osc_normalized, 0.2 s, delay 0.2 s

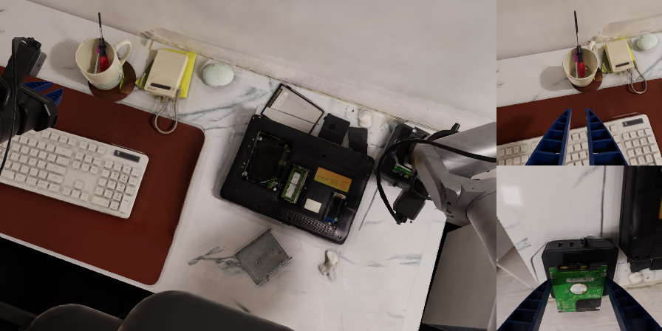R 497 -252 67, 17 0 -99, 17 98 3, 70. L 386 417 169, 60 -9 -79, -15 -99 0, 19. Camera 144 -34 1177, 22 7 -97, 32 -95 0

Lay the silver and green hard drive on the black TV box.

[0.002, -0.004, 0.000, 0.000, 0.000, 0.000, 0.44, 0.000, 0.000, 0.000, 0.000, 0.000, 0.000, 0.62]
